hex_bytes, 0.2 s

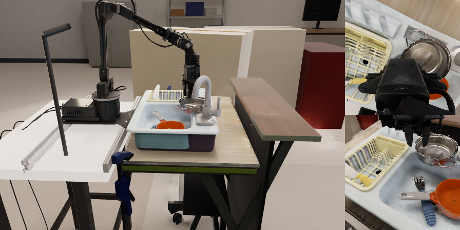R 54 291 883, 2 100 0, 34 -1 -94, 25. Camera 421, 0 39 92, 100 1 0

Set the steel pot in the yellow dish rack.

80380985E7E28017F38AB
